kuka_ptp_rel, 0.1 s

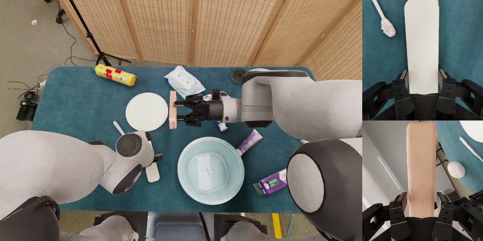R joints -5 18 7 -137 88 91 -80, 436 21 228, -5 100 0, -50 -2 -86, 48. L joints -6 3 -11 -172 16 177 -96, 283 142 27, 3 0 -100, 32 -95 1, 48. Camera 148 -10 871, 37 3 -93, 4 -100 -1

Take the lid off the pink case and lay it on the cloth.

R: GRIP(38.7)
L: PTP_REL {A1 -1.07, A2 -0.02, A3 1.21, A4 -0.03, A5 1.23, A6 0.13, A7 -0.96}
L: GRIP(37.6)
